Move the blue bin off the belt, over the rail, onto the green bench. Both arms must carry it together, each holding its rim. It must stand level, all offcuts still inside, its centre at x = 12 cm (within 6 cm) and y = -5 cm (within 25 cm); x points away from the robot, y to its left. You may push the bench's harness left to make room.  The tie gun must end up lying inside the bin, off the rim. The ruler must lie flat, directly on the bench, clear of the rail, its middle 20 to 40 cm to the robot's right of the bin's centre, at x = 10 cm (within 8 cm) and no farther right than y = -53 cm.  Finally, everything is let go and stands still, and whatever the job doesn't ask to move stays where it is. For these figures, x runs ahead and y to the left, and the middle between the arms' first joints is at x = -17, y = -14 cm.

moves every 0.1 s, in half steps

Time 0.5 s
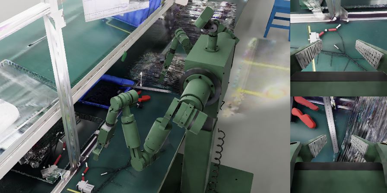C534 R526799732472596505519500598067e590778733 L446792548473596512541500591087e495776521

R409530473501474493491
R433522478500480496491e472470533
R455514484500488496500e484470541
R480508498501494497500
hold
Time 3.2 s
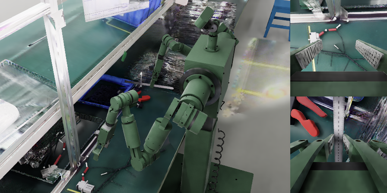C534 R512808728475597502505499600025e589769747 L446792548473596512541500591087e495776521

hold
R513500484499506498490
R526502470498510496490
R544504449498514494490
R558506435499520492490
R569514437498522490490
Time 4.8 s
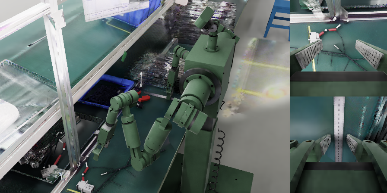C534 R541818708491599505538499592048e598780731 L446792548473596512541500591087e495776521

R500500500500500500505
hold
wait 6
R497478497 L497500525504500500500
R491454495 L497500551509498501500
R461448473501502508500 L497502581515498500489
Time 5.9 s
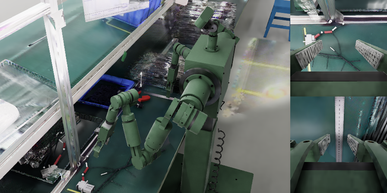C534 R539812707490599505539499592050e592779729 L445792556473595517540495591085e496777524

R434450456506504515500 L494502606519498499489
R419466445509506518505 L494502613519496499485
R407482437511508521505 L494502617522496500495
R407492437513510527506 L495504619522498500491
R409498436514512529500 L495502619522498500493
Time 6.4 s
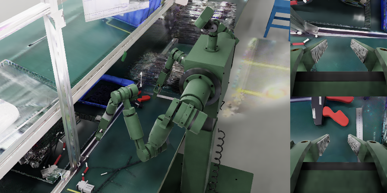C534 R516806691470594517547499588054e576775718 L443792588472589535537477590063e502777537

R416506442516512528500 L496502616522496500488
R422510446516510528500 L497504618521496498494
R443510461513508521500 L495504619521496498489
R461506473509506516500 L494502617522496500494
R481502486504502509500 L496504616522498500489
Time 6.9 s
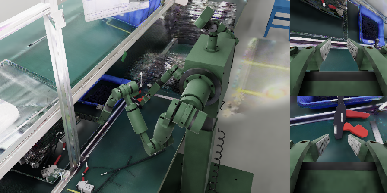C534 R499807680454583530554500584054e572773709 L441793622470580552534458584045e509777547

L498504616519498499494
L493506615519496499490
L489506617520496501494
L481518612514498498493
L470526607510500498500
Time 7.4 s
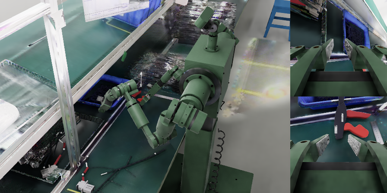C534 R499807680453583530554500584054e572773709 L436796654469570564532444576031e512774556

L460530597
L455536585e450460520
L463528563e453466511
L470516538
L486508519
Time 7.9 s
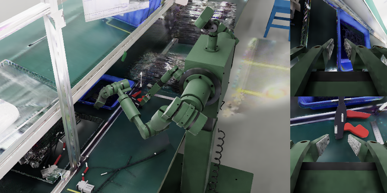C534 R499808680453583530554500584054e572773709 L427803672469569565532443576030e503765561

hold
hold
hold
R493512505
R487526510501502497500
R486530512501502497496
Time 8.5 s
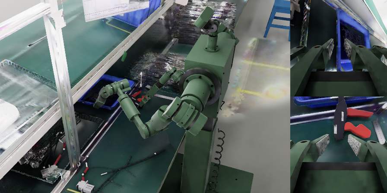C534 R497811681454583530555500584054e572773710 L427803672469569565532443576030e503765562

R483530511
R486528512500500500495
R487526512
R494516507502500499460
R499504503502500499460
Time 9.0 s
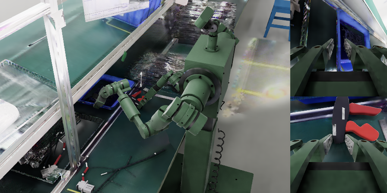C534 R494817683454583531555499584035e573774713 L427803672469569565532443576030e503765562

R500500500500500500463
R500500500500500500468
R500500500500500500468
R500498500500500500468
R498482501
R494466502
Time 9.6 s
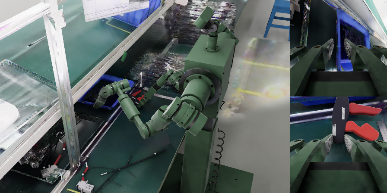C534 R494815684454583531555499584034e572773712 L427803672469569565532443576030e503765562

R492450501
R492440501
R491452499
R494464500
R496482502
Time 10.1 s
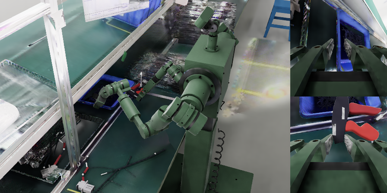C534 R492803684454583531555499584034e567769711 L427803672469569565532443576030e503765562

R497496499
hold
hold
R482498509499496498490
R465498519499494498490
R443496534499490498490
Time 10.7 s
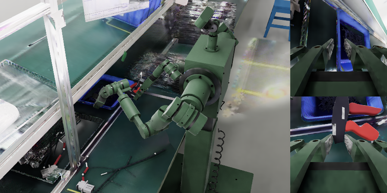C534 R486803687454584528551499586034e565767713 L427803672469569565532443576030e503765562

R423496544497486497490
R416494554497486497490
R412494555498484494490
R412498553498484494490
R412500553498484494490
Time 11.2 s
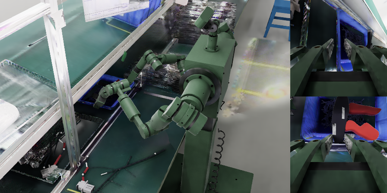C534 R462802700454587518536500593033e558758723 L427803672469569565532443576030e503765562

R439526540495490489490
R461548527493498483490e478480477
R477542514497500488490e485492469
R491528504498500494490
R494522502
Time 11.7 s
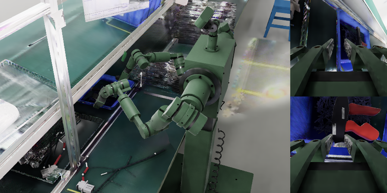C534 R454812705462592513533500594033e554754721 L427803672469569565532443576030e503765562

R496520502
R500512500500500500519
R500502500500500500519
R500500500500500500518
R500500500500500500507
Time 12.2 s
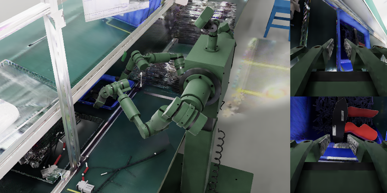C534 R454814705462592513533500594050e554754721 L427803672469569565532443576030e503765562

hold
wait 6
R504480500501500502500
R511460500502500506500
R512448525500502511500
R515444548495504515500
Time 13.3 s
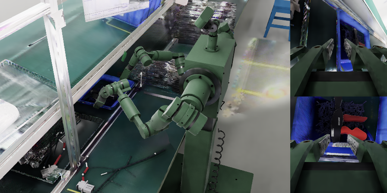C534 R456804709457589514534502594050e557756726 L427803672469569565532443576030e503765562

R514468576488506513496e546530548
R511492599483508511500e554532553
R513498605483508511493
R514496607483508511500
R513500605483508511500
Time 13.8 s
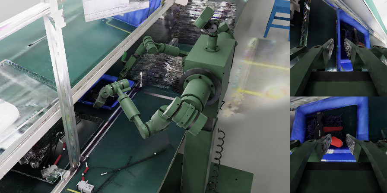C534 R459801735447584503538521590042e571762741 L427803672469569565532443576030e503765562

R514504607483508511500
R514508598485506511500
R515512589487506510500
R511512565490506508500
R507510545494504507500
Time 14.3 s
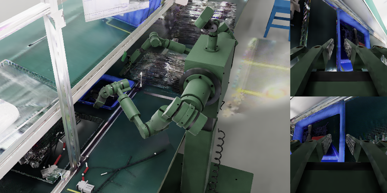C534 R461803757438579496540536584042e583764750 L427803672469569565532443576030e503765562

R505506522
R504502505
hold
hold
hold
R487512501 L495512509
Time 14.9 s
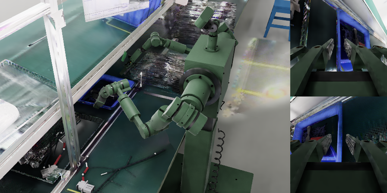C534 R461804759438578495540537584042e584764750 L427804673469569565532443576030e502765562

R477524501 L488522518503500501500
R476526499 L487522521
R476526499 L487524521
R478526498e488488503 L489522520e477482501
R480526498e490488506 L491520519e476482499
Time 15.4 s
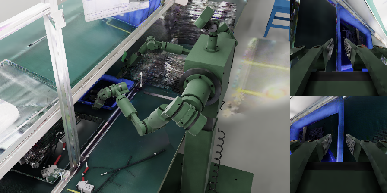C534 R455811759438578495540537584042e581763749 L423810678469568566532442575030e499761563

R483524501 L490518517
R482520499 L490516517
R491512499497500499460 L495508509500500500470
R497502499497498499460 L499500503500500500470
R498498501500498500471 L500500500500500500483
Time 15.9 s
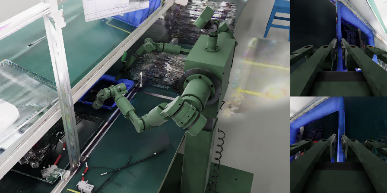C534 R452814759438578494540538583014e578762749 L422813681469568566532442575012e497758564

R501500502503500501487 L500500500500500500489
R501500502503500501487 L500500500500500500489
R501500502502498499487 L500500500500500500489
R501486497 L501486497
R502470495 L502470495
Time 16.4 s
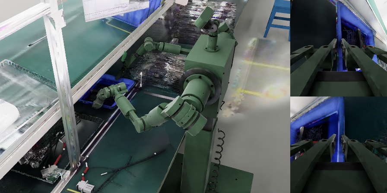C534 R452812758438578494540538583014e578761749 L422811681469569566532442575012e497758564

R502462495 L502464495
R502462495 L502462495e487500488
R500466496e502488514 L500464496e482498488
R500468496e502486514 L498468494
R502482499 L499482498
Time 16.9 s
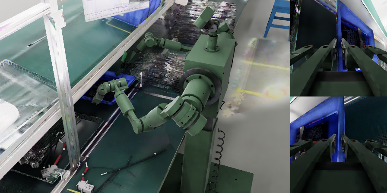C534 R453803757438578494540538584014e578759751 L423802679469568566532442575012e495758562

R500496500 L500494500
hold
hold
hold
R501498476 L498498475
R501496450 L498496449
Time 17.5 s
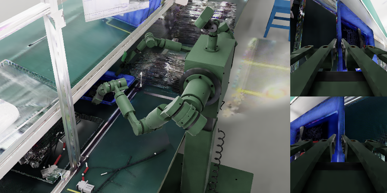C534 R453803753438578494540538584014e578760750 L423801675469568566532442575012e495761559

R501494428 L501498428
R502494415 L502494415
R503494412 L500494411
R503494412 L500496411
R507494411 L506496413
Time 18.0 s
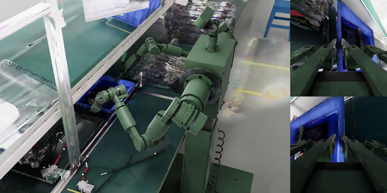C534 R454801730438578495540537584014e577764743 L424799652469568566532442575012e498772545

R511494411 L512498413
R532496420 L532498420
R554498426e525536466 L551500425
R572502438e540542471 L570504439
R583504449 L582504451
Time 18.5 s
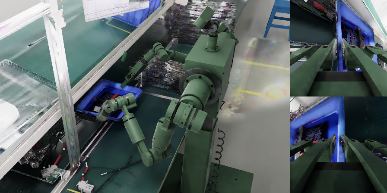C534 R467800710438578495540537584014e582772735 L437799633469568566532442575012e508782531

R587506458 L587510458
R590508461 L588510462e579530476
R592512467 L591512465e584528478
R591514469 L594512470
R593516473 L593516475
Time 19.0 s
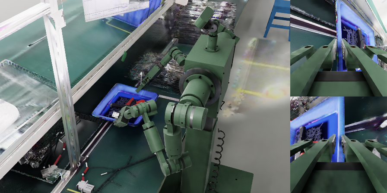C534 R492802701438578495540537584014e600780733 L462801623468568566533443575012e529789523

R596518476 L594518477
R597518478e592520482 L596518476
R595518478e598514479 L596520476
R593518479 L593520479
R591518480 L591518480e613482471
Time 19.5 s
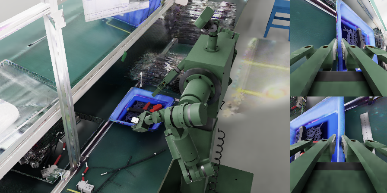C534 R518806695437578495540537584014e623783730 L487805618468568566533443575012e553790513

R567520483 L567520483e600478481
R543522489 L545522488
R524522495 L523522493
R510524498e534496488 L509526496
R504520500e524498486 L504520498e530490505
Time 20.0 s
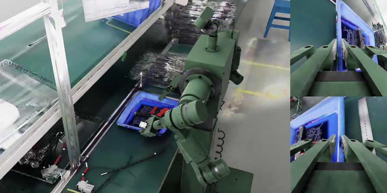C534 R526812693438578495540537584014e638781729 L496810615469568566533442575012e567786508

R502514499 L502512499e532490515
R500506500500500500522 L500506500500498500524
R500500500500500500522 L500502500500498500524
R500500500498502501519 L500500500499500498522
R500500500498502501505 L502500499499500498506
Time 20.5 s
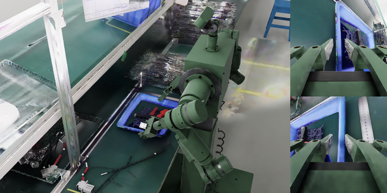C534 R526813693438578495539537585034e639781728 L496812615468569566532443575035e571785509

hold
hold
hold
hold
hold
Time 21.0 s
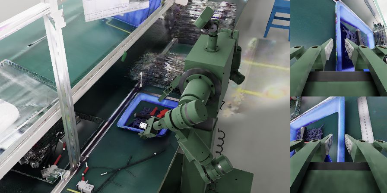C534 R526813693438578495540537584034e637781729 L496812615468569566532443575035e569785511

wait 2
R491484510498498494500 L484488498498504496500
R480470521495496489500 L469474493496508491500
R470456527495496487500 L454458493494510490500
R470452532494494485500 L452454494492510490500e397514596
R474442541501494482517 L451440490486510493517e380496618
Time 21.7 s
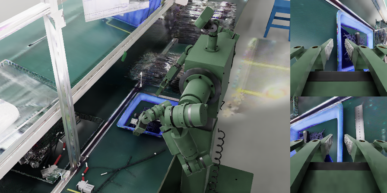C534 R522805700451586489541534584036e614782732 L488804612481577561532446578037e549789527

R480436551510494477517e331474509 L454432482477512492517
R479444539508494484520e369468502 L459440491483508496520
R485458526504496490511 L466454497488506498511
R493480514501498493507 L484478498493504499506
R494494502 L494490502
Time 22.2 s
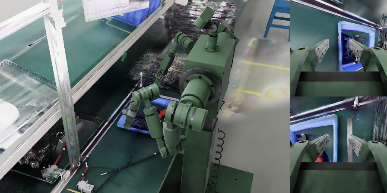C534 R519795708463593492542524587057e588776734 L480793609488585552535455582058e525783547

hold
hold
hold
hold
hold
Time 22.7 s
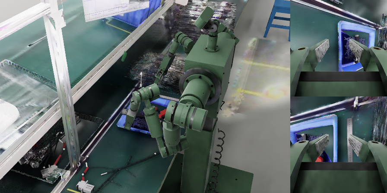C534 R519795708463593492542524587057e588776734 L480793609488585552535455582058e525783547

hold
hold
hold
hold
hold
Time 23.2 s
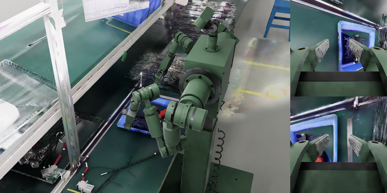C534 R519795708463593492542524587057e588776734 L480793609488585552535455582058e525783547

hold
hold
hold
hold
hold
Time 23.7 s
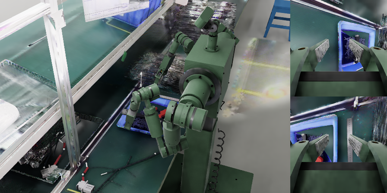C534 R519795708463593492542524587057e588776734 L480793609488585552535455582058e525783547

done
